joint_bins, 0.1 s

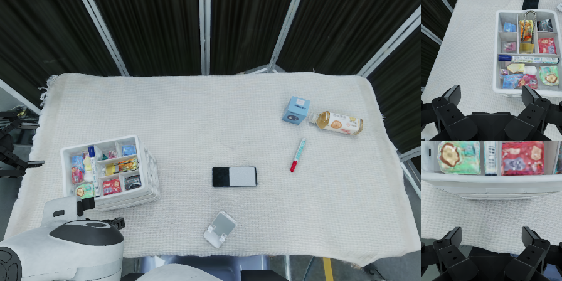R joints 15 12 50 -128 -29 139 31, 262 250 181, 21 3 -98, 18 -98 1, 85. L joints -37 -40 60 -141 3 128 53, 445 374 320, 31 -44 -85, -95 -22 -23, 85. Camera 243 -39 851, 36 -1 -93, -2 -100 1

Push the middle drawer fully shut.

128 128 128 128 128 128 128 255 128 128 128 128 128 128 128 255
